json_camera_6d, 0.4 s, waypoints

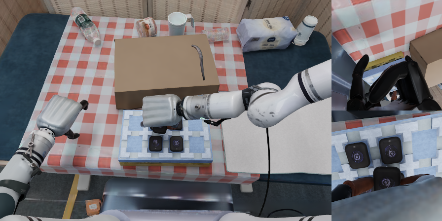R -16 42 673, -2 50 86, -99 -14 6, 39, tips -5 90 127, -14 123 156, -17 76 90, -33 82 79, -47 83 64. L -258 32 686, 43 31 85, 20 -95 24, 74, tips 30 82 134, 44 144 144, 33 86 79, 49 84 69, 60 88 52. Camera 723, 2 -50 -87
{"right": {"position": [-0.016, 0.042, 0.673], "rotation": [-0.155, 0.852, -0.500, -0.988, -0.143, 0.062], "gripper": 0.039, "thumb": [-0.005, 0.090, 0.127], "index": [-0.014, 0.123, 0.156], "middle": [-0.017, 0.076, 0.090], "ring": [-0.033, 0.082, 0.079], "little": [-0.047, 0.083, 0.064]}, "left": {"position": [-0.258, 0.032, 0.686], "rotation": [-0.879, -0.071, 0.471, 0.204, -0.949, 0.239], "gripper": 0.074, "thumb": [0.030, 0.082, 0.134], "index": [0.044, 0.144, 0.144], "middle": [0.033, 0.086, 0.079], "ring": [0.049, 0.084, 0.069], "little": [0.060, 0.088, 0.052]}}

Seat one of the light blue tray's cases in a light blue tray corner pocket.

{"right": {"position": [-0.068, 0.071, 0.675], "rotation": [-0.054, 0.863, -0.502, -0.998, -0.058, 0.008], "gripper": 0.019, "thumb": [-0.005, 0.090, 0.127], "index": [-0.014, 0.123, 0.156], "middle": [-0.017, 0.076, 0.090], "ring": [-0.033, 0.082, 0.079], "little": [-0.047, 0.083, 0.064]}, "left": {"position": [-0.258, 0.032, 0.686], "rotation": [-0.878, -0.072, 0.474, 0.206, -0.949, 0.238], "gripper": 0.074, "thumb": [0.030, 0.082, 0.134], "index": [0.044, 0.145, 0.144], "middle": [0.033, 0.086, 0.079], "ring": [0.049, 0.084, 0.069], "little": [0.060, 0.088, 0.052]}}
